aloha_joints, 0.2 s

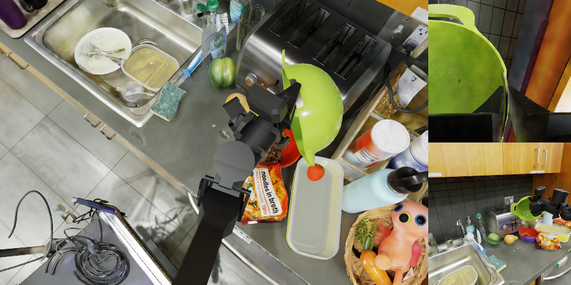R joints 17 87 48 51 19 -104, 457 84 317, 98 -3 19, -18 18 97, 3. Camera 173 35 742, 26 23 -94, 61 -79 -2
[0.302, 1.525, 0.841, 0.883, 0.328, -1.814, 0.03]

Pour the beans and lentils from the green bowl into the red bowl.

[0.257, 1.444, 1.019, 0.425, 0.266, -1.574, 0.00]
